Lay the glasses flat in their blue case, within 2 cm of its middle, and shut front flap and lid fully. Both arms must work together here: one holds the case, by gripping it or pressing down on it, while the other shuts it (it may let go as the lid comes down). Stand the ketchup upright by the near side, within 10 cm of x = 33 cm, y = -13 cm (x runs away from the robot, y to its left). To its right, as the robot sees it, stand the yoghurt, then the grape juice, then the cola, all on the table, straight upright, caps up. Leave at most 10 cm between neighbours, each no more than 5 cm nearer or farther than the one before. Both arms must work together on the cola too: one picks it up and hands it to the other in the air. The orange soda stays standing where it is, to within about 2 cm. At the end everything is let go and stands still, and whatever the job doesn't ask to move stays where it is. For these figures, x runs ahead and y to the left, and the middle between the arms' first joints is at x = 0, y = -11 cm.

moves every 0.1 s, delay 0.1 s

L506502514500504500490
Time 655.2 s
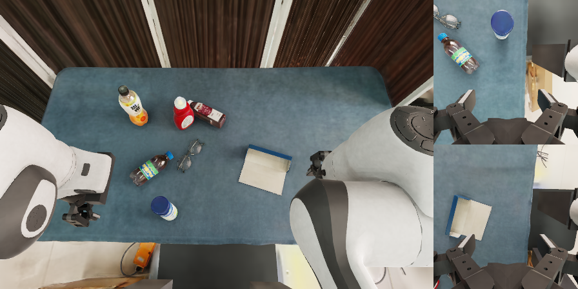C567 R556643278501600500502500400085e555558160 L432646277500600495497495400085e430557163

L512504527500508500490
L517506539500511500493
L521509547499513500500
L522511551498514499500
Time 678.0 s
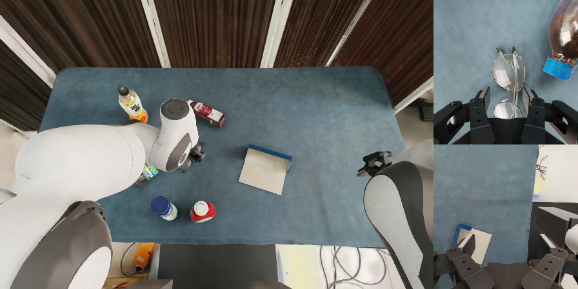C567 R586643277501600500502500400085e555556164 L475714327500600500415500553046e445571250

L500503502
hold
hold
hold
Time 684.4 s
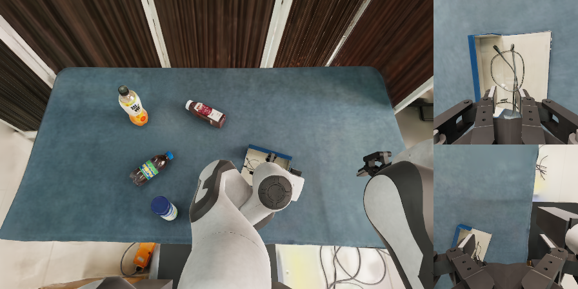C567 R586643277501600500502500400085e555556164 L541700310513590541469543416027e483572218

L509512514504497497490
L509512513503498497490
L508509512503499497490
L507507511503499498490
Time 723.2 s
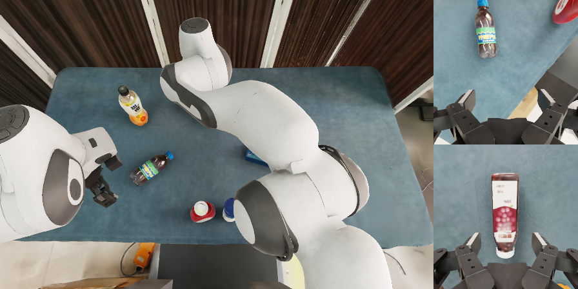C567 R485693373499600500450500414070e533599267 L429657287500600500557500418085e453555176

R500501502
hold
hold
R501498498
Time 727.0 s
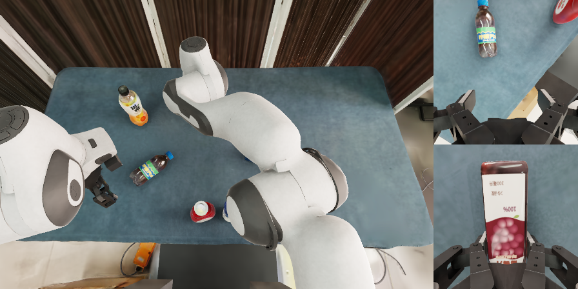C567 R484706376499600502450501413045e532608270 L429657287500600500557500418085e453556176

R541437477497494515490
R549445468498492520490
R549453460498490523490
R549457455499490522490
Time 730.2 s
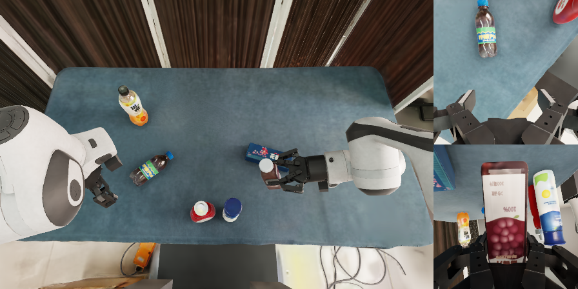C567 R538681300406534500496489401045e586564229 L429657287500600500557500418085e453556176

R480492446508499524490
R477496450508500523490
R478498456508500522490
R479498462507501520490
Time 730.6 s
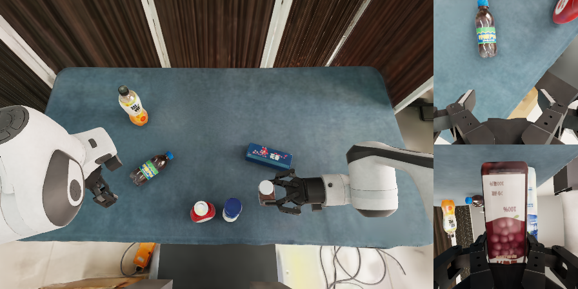C567 R535685286402519499499494400045e592567230 L429657287500600500557500418085e453556175

R482496468506501518490
R487496476505501515490
R491496483504500512490
R494495488504500509490
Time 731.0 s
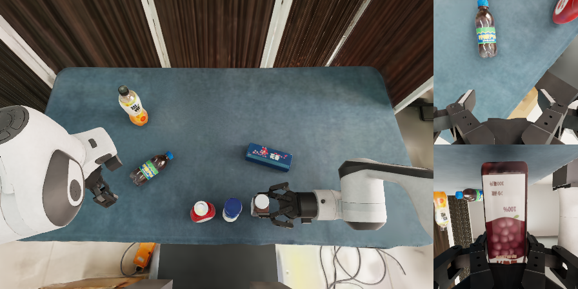C567 R531689278400508501499497400045e599573233 L429657287500600500557500418085e453556175

R496495491504500508490
R496495493504500506490
R496496494504500506490
R496497494503499505490
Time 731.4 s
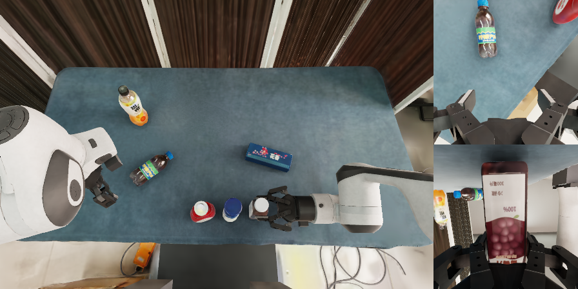C567 R530692277400505501499497400045e602577234 L429657287500600500557500418085e453556175

R495497494503499505490
R495495494503499505490
R495494494503499504490
R495494493503499504490
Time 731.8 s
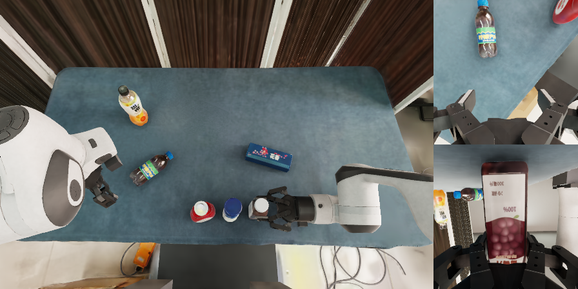C567 R530693277400503501499497400045e604579235 L429657287500600500557500418085e453556176

R495494493503499504490
R495494493503499504490
R495494493503499504490
R495494493503499504490
R495494493503499504490
R495494493503499504525 L504510510500499500494
R495494493503500504525 L509520520500499500494
R495494493503500504525 L513530530
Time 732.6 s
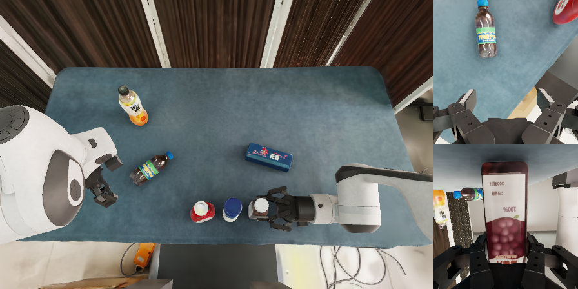C567 R530693277400503501499497400049e604579235 L430657287500600500557500418081e452555177

R496494493503500504518 L513529528500499500500
R497494494502500503508 L513531532499498499500
R498493495502500502500 L512531537
R499493496 L512533542499498500500
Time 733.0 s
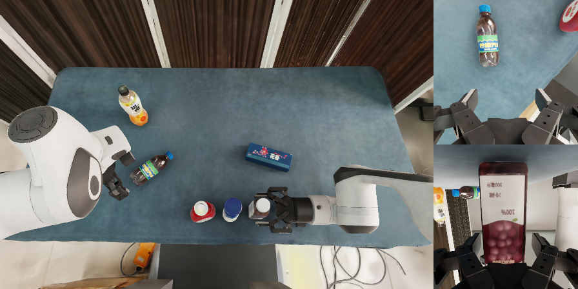C567 R529693276400501501499499400070e605580235 L434665293500600501559501419079e449553185

R500493497 L509527537
R512490498 L510529538499498500500
R524488499 L511530540
R532486500 L511531542
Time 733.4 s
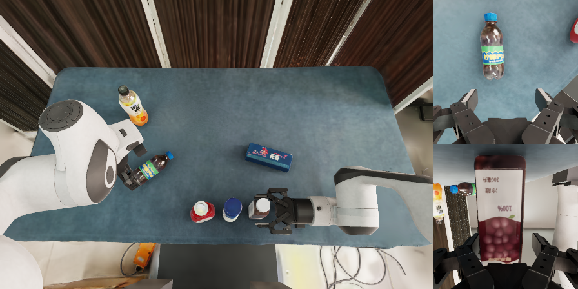C567 R530692275400499501499501400070e605580234 L437673300499600500561500420079e444551198

R531488501 L511527537500499499500
R529489503 L509528532
R524491503498499498500 L507527526
R520492503497498498500 L505525522
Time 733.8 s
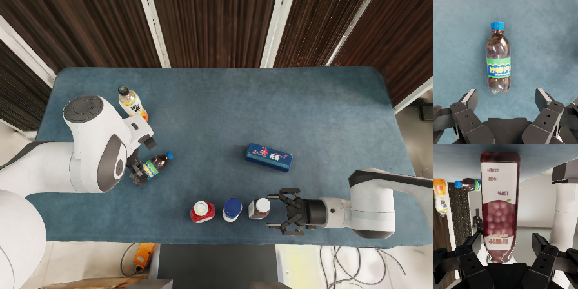C567 R538689274400498502498502400070e606578231 L440681307499600499562500421079e437551211

R517493503497498498500 L504522519
R515493503497499498500 L504518518
R513494503497499498500 L503514517
R512494503497499498500 L503512516
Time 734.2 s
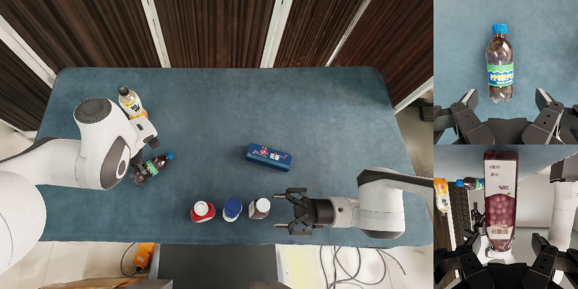C567 R542687274400499502498502400070e606577229 L441687309499600499562499422079e432552218

R511495503498499499500 L502510515502500499500
R511495503 L502510515
R511495503498499498500 L501510514
R509496504497499498500 L500508514
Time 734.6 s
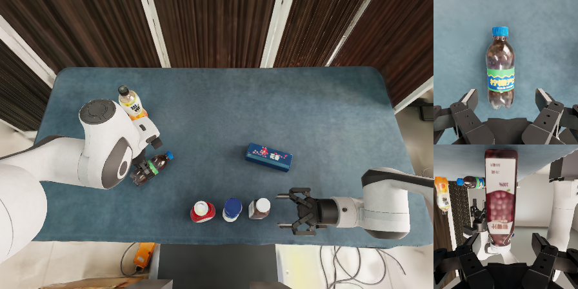C567 R545686274400498501499502400070e606576229 L442690311499600499562499422079e430553221

R507497504497499498500 L500506513
R505497503497499498500 L499503512
R504497503497499498500 L499502512
R503498503498499498500 L499501512
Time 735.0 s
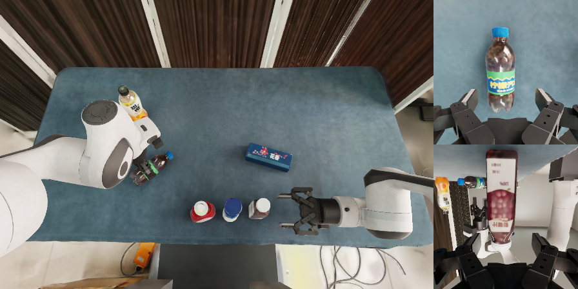C567 R546686274400498501499502400070e606576228 L442692311500600499563499422079e428554223

R503498503498499498500 L499501511
R503498503 L499501510
R502498502 L500501506
L501501503
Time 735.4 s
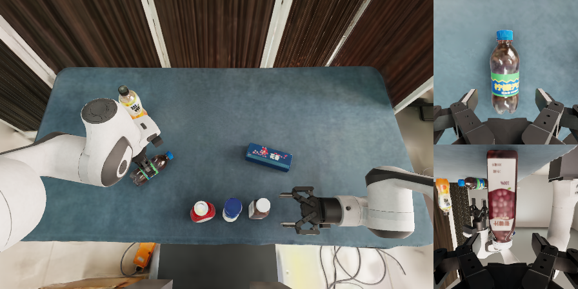C567 R547685275400499501499501400070e605575228 L441692313500600500562500422079e427554224

hold
R498501500
R497501500 L501499499
R497501500
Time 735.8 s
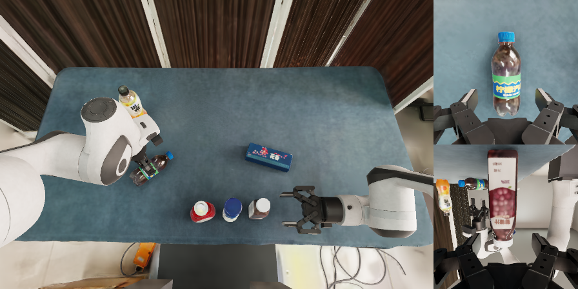C567 R547685275400500501499500400070e605575228 L442692314501600500562500422079e426555225

R498501500
hold
hold
hold
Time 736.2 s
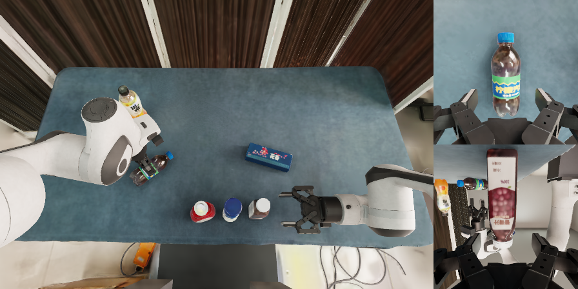C567 R547685275400500500500500400070e604575228 L442692314500600500562500422079e426555225

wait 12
L500500498
L500515498
L500530499
L501535500
L503546502
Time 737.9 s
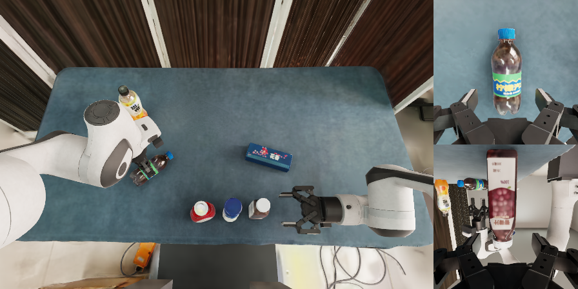C567 R547685275400500500500500400070e605575228 L440694313498600501562502421079e426555227

L505552504499499497500
L506545505499499497500
L506540506499499497500
L506533508499499497500
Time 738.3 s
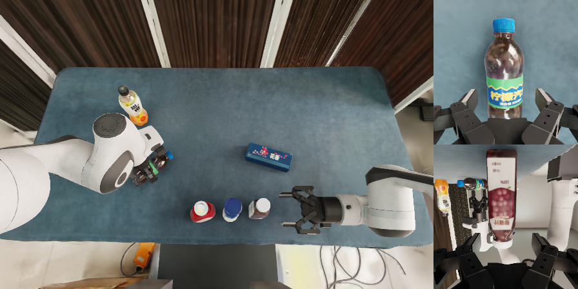C567 R547685275400500500500500400070e605575228 L440704312497600501562502421079e421559234

L504523510
L503516510
L503511510500499499460
L502508510500499499460
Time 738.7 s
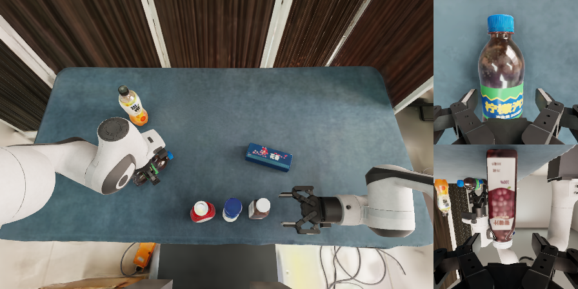C567 R547685275400500500500500400070e605575228 L441711312499600500562500421077e419562239

L503507508500500499460
L502505505500500499460
L501504502500500499460
L501503500500500499460
